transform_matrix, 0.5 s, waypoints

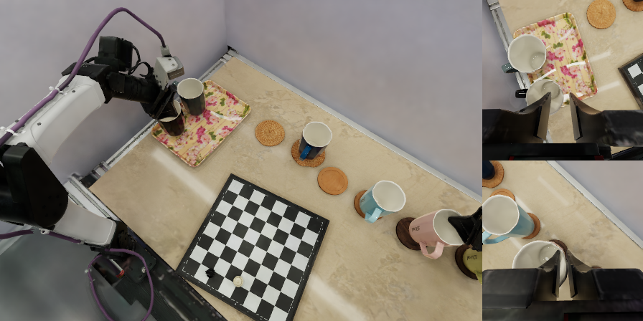R 562 -316 140, 56 57 -61, 71 -70 0, 12. L 364 429 162, 66 -25 -71, -34 -94 2, 34. Camera 142 -1 762, 32 27 -91, 62 -78 -1
right matrix: 0.424 0.715 0.556 0.562 0.433 -0.699 0.568 -0.316 0.795 0.000 -0.607 0.140; gripper: 0.012
left matrix: 0.673 -0.343 0.655 0.364 -0.231 -0.939 -0.254 0.429 0.703 0.020 -0.711 0.162; gripper: 0.034

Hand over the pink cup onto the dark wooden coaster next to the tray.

right matrix: 0.426 0.711 0.560 0.561 0.435 -0.704 0.562 -0.316 0.793 0.004 -0.609 0.100; gripper: 0.000
left matrix: 0.673 -0.343 0.655 0.365 -0.230 -0.939 -0.256 0.430 0.703 0.021 -0.711 0.117
